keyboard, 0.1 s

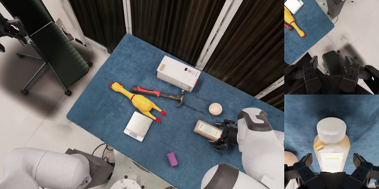R 348 1058 179, -51 82 25, -45 -1 -89, 85. L -403 582 373, 0 100 0, -94 0 -33, 58. Camera 1092, 0 94 34, 100 0 0

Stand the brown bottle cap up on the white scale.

R> a1 f2 x4 L> x1
